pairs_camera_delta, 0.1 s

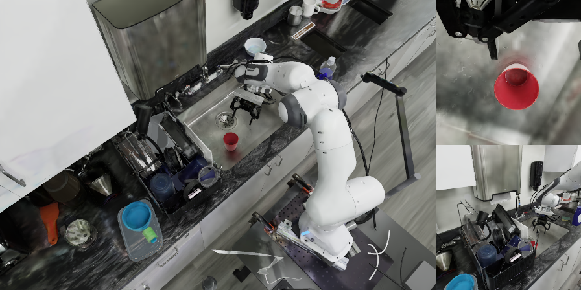R 116 -117 1575, -27 84 48, 89 40 -20, 88. Camera 1354, 0 -46 -89

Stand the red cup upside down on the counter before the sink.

position x=-8 y=-5 z=+4 rotation rx=-2.6 ry=+0.4 rz=+1.9
